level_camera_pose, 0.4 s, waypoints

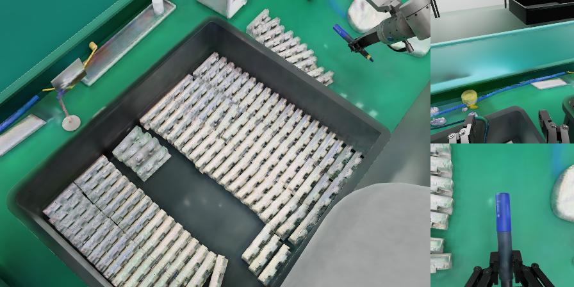R 359 825 694, -18 87 47, 80 -15 58, 16. L -427 555 -6, -57 24 79, 81 -1 59, 72. Camera 907, 0 90 44, 100 0 0
R590706424482587547580485558016 L393639249443524579581499559072

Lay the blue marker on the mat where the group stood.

R597714408479587544574484565000
